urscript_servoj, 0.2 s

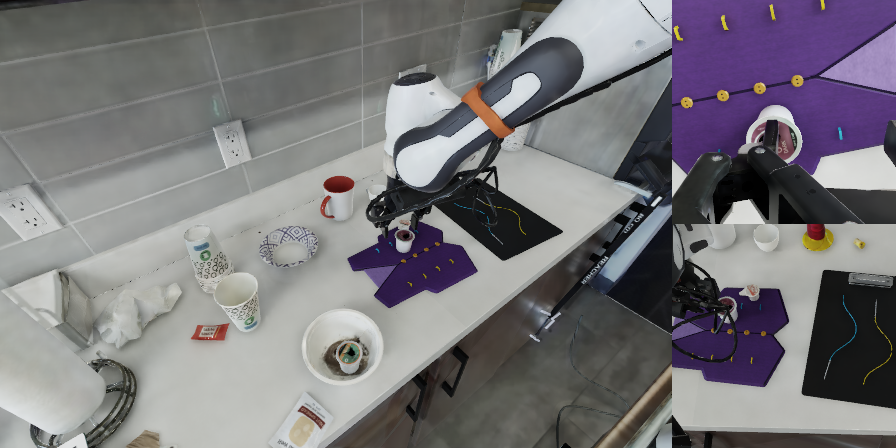R joints 5 20 6 -119 -6 141 28, 584 108 114, 2 -2 -100, 23 97 -2, 70. Camera 159 500 631, 67 -35 -65, -51 -86 -6
servoj([0.0889, 0.3525, 0.1005, -2.0739, -0.1104, 2.4583, 0.4947])
rq_move(52)

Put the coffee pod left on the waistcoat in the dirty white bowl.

servoj([0.0409, 0.3982, 0.1023, -2.0051, -0.0791, 2.4129, 0.4052])
